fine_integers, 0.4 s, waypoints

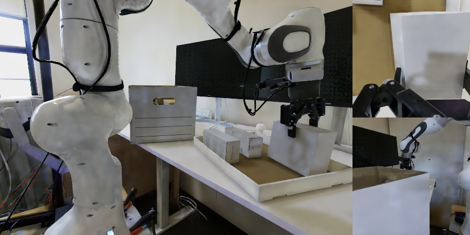R 565 -213 123, 18 -4 -98, 93 -31 18, 81. Camera -53 -432 267, 54 82 -19, 84 -54 1
56528,-21320,12344,24286,17610,1867,8069

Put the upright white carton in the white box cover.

56562,-21232,12022,24215,17634,1869,8820
